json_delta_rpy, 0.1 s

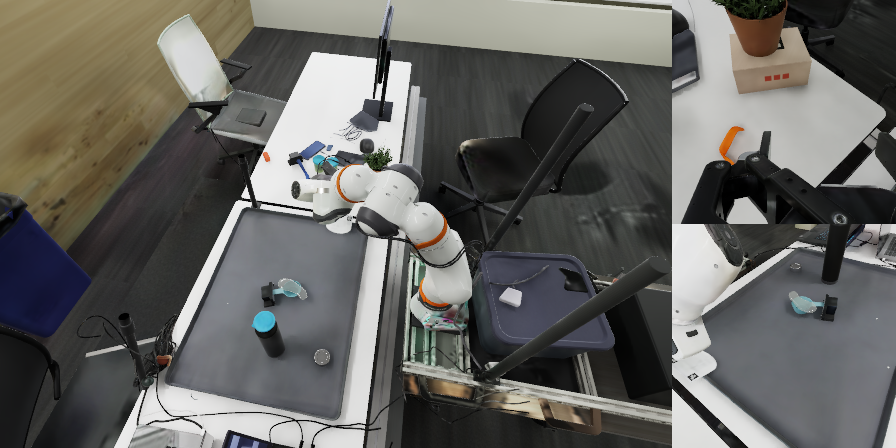R 377 -417 130, -56 -60 -58, -74 68 1, 88. Camera 261 591 1258, 11 -59 -80, -98 -19 1

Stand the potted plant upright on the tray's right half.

{"arm": {"position": {"x": -4.2, "y": -10.6, "z": -0.3}, "rotation": {"roll": -0.8, "pitch": 0.5, "yaw": 1.0}}}
